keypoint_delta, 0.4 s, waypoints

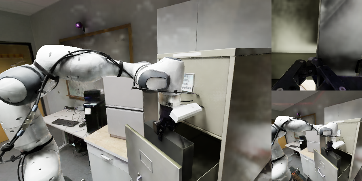R 115 350 548, -7 99 12, -86 0 -51, 55. Camera 756, -1 23 97, 100 5 0

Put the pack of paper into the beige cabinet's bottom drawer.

R490580492466500476534500516
